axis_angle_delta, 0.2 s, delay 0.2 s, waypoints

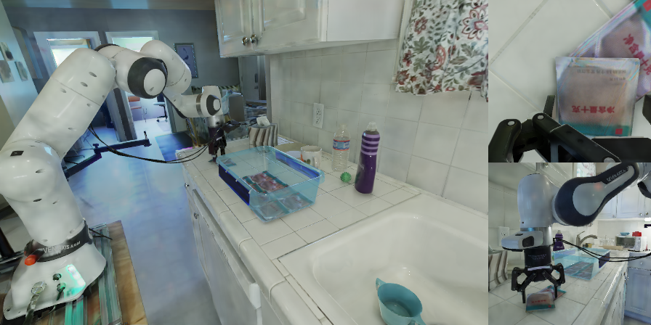R 616 314 10, -1 -7 -100, -78 -63 5, 88. Camera 156 -695 438, 47 79 -38, 84 -53 -7

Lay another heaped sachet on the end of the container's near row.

position: 0.0 0.2 -0.1; rotation: 0.80 0.60 -0.04 0.8; gripper: 8.8
